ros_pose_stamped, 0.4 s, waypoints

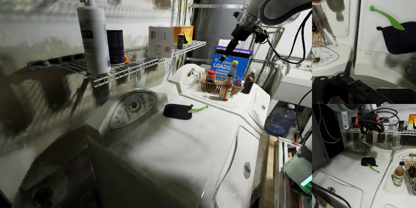R 465 -170 323, 36 -10 -93, -10 99 -14, 84. Camera 289 691 499, 48 -72 -51, -81 -58 6
pose: {position: {x: 0.4648, y: -0.1704, z: 0.3230}, orientation: {x: -0.060, y: 0.980, z: -0.060, w: 0.180}}
gripper: {position: 0.0842}

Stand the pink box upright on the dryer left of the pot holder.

pose: {position: {x: 0.5758, y: -0.1432, z: 0.4143}, orientation: {x: -0.241, y: 0.914, z: 0.075, w: 0.316}}
